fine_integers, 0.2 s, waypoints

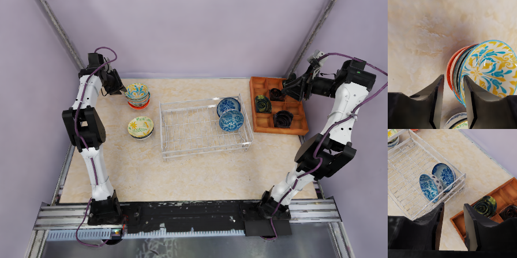R 383 -364 338, 59 74 -32, 78 -63 -2, 30. L 565 329 121, 58 -16 -80, 24 -91 35, 25. Camera -137 7 924, 51 -3 -86, -3 -100 2
38258,-36404,33759,-19932,-9328,-14185,2999,56452,32946,12096,27048,4870,8283,2535

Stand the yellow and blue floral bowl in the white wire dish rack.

38256,-36387,33729,-19931,-9322,-14173,3036,56529,32594,12576,27074,4722,8541,2542
